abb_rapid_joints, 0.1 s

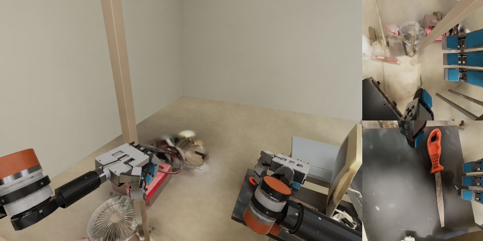R joints 153 -98 25 65 -23 -108 -97, 626 -346 45, -9 18 -98, -23 95 20, 109, tips -102 -44 147, -143 -173 141, -114 -190 139, -85 -206 137. L joints -160 -71 -23 113 -8 -62 126, 534 129 114, 5 9 -99, 100 -2 5, 40, tips -100 64 136, -101 119 137, -73 133 134, -43 141 127. Torso joints 386. Base. Camera 117 0 562, 90 1 -43, 1 -100 1
T_ROB_R: MoveAbsJ [152.7,-98.1,24.6,65.2,-23.2,-108.1,-97.1], vmax, fine, tool0;
T_ROB_R: g_MoveTo 108.9;
T_ROB_R: Set_thumb [-101.7,-44.1,146.6];
T_ROB_R: Set_index [-143.1,-173.1,141.2];
T_ROB_R: Set_middle [-114.2,-190.0,139.0];
T_ROB_R: Set_ring [-85.1,-206.1,136.7];
T_ROB_L: MoveAbsJ [-160.5,-70.8,-23.1,113.1,-8.4,-62.2,126.5], vmax, fine, tool0;
T_ROB_L: g_MoveTo 40.2;
T_ROB_L: Set_thumb [-100.3,64.2,136.4];
T_ROB_L: Set_index [-101.4,119.0,136.9];
T_ROB_L: Set_middle [-73.5,132.5,134.5];
T_ROB_L: Set_ring [-43.2,141.0,126.6];
Set_torso [386.0];
Set_base [0.0,0.0,0.0];

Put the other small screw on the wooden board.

T_ROB_R: MoveAbsJ [153.2,-99.0,25.0,63.8,-23.1,-109.7,-96.3], vmax, fine, tool0;
T_ROB_R: g_MoveTo 110.4;
T_ROB_R: Set_thumb [-101.7,-44.4,146.5];
T_ROB_R: Set_index [-142.6,-172.4,141.4];
T_ROB_R: Set_middle [-113.8,-189.4,139.2];
T_ROB_R: Set_ring [-84.6,-205.3,136.9];
T_ROB_L: g_MoveTo 40.9;
T_ROB_L: Set_thumb [-99.9,64.7,136.2];
T_ROB_L: Set_index [-101.2,118.7,136.8];
T_ROB_L: Set_ring [-42.8,140.3,126.1];
